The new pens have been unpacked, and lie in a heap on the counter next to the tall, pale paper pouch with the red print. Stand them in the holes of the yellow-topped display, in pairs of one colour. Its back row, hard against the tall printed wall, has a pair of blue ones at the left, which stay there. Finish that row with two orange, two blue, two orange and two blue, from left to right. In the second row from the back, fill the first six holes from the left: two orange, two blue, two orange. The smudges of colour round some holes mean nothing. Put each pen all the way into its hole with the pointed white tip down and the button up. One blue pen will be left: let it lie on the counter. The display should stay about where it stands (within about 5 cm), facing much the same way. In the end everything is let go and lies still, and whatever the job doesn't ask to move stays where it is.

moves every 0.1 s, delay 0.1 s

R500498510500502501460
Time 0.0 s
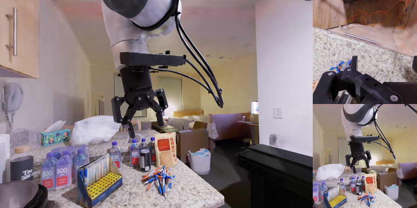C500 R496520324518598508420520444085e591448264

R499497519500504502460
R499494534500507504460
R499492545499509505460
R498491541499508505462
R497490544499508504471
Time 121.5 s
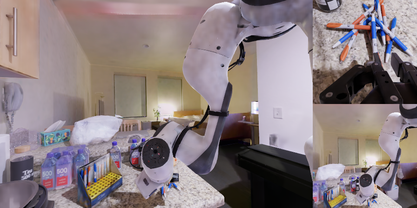C500 R508588383509566574599500488024e559449302

R493510499508497500500
R493509499508497500500
R493506498505498501500
R493504498503499502500
R493501498502499502500
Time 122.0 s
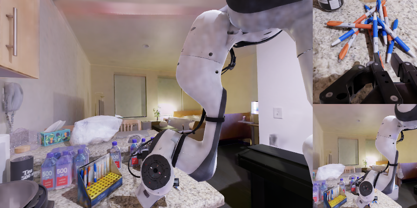C500 R508591383509561579600497491024e555451303

R494499498502499502500
R494499498502499502500
R495499497502499502500
R495499497502499502500
R497500498
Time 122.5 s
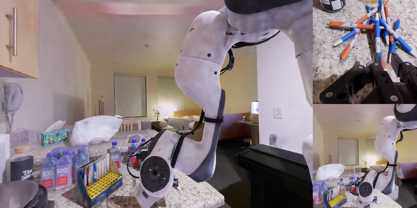C500 R507591383508560580600498491024e554451304

hold
hold
R502500499
hold
hold
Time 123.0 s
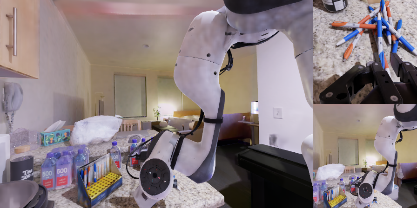C500 R506591383507559581600499492024e553451303

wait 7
R500507503499500501500
R499514505
R500519506498501501500
R500522508
R499521510
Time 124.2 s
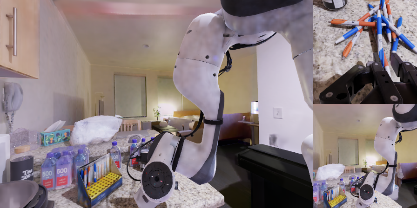C500 R507593383506559581600500492024e552452304

R498519512
R498516511
R499515511
R499514511
R499513510
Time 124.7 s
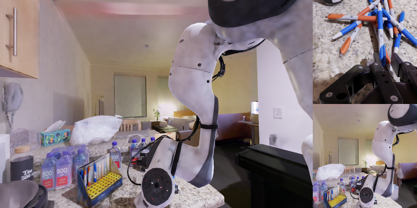C500 R507598384507559580600500491024e548454307

R499512510
R499511509
R499510508
R499508508
R499507507
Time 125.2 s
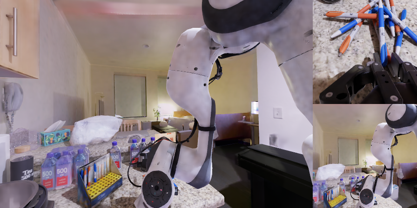C500 R507600385507559580600500491024e547456308

R499506507
R500506507
R500506507
R500506506
R500506504
R500506502
R500506500
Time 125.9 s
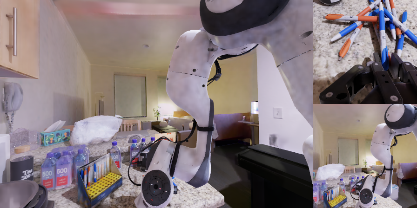C500 R507600387507559580600501491024e546456309

R500506499
R500506499
R500506499
R500506499
R500506499
R500506499
R500506499
R500506499
R500502497
R500498496
R499490494
R499481491
R499469487
R500458484
R501460485
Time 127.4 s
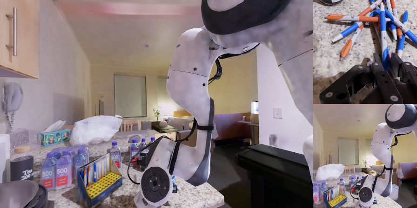C500 R506599387507560580600501491024e547456309

R504468485
R506478485
R507485486
R506488487
R505488488
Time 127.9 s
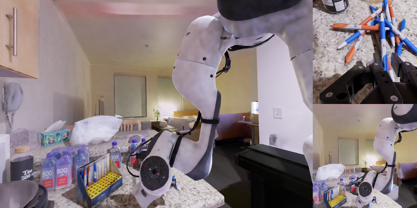C500 R505592386507560579600501491024e553452305

R503487490
R501488494
R500491497
R500495499
hold
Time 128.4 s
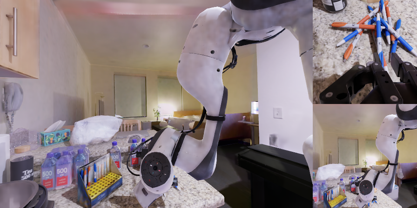C500 R506589383507561579600500491024e556450303

hold
R500502503
R500502503
R499502502
R499503502
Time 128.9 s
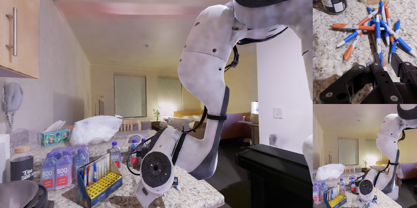C500 R507589383507560579600500491024e557450302

R499503501
R499503501
R499503501
R498502502
R498501502
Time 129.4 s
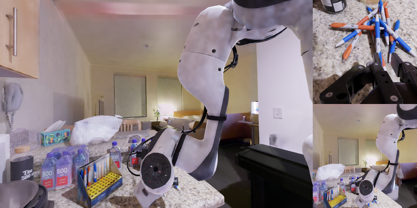C500 R507589382507560579600500491024e556450302

R498500502
R498500501
hold
hold
hold
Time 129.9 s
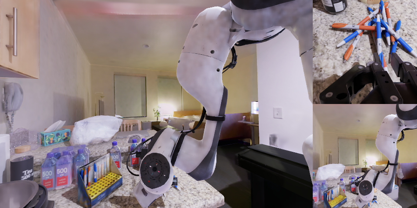C500 R506589383507560580600500491024e555451303

hold
R501510502
R501518504
R500523505499499500500
R499523508
R499520509
R499516509
